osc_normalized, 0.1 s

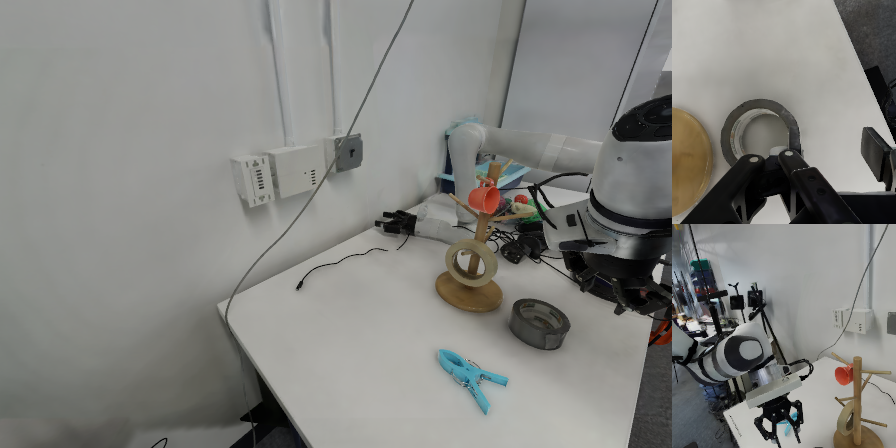R 440 -105 168, -5 -46 -89, -94 31 -11, 48. Camera 444 464 513, 70 -55 -45, -64 -77 -5

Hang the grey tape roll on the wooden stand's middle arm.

[0.013, -0.006, -0.033, -0.004, 0.012, 0.045, -0.10]
